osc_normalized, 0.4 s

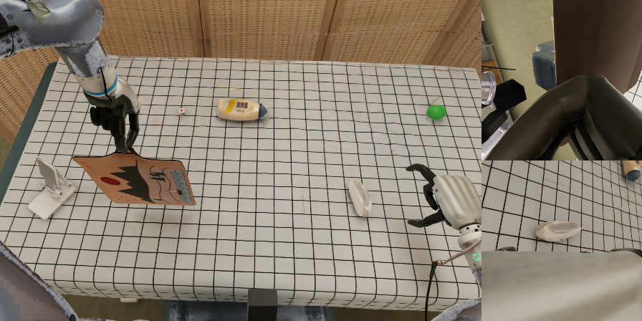R 344 -339 146, 31 62 -72, 90 4 43, 104, tips -21 72 137, -29 161 139, -36 80 97, -44 81 71, -62 81 66. L 341 252 299, -69 -16 -70, 71 -2 -70, 8, tips -2 100 111, 18 111 141, 22 76 85, 36 79 70, 53 80 66. Camera -5 27 871, 51 2 -86, 4 -100 0

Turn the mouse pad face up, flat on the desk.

[0.000, 0.000, 0.000, 0.000, 0.000, 0.000, -1.00, 0.000, 0.000, 0.000, 0.000, 0.000, 0.000, 0.000, 0.000, 0.000, 0.000, 0.000, 0.000, 0.000, 0.000, 0.000, 0.002, 0.002, 0.000, 0.000, 0.000, 0.000, 1.00, 0.000, 0.000, 0.000, 0.000, 0.000, 0.000, 0.000, 0.000, 0.000, 0.000, 0.000, 0.000, 0.000, 0.000, 0.000]
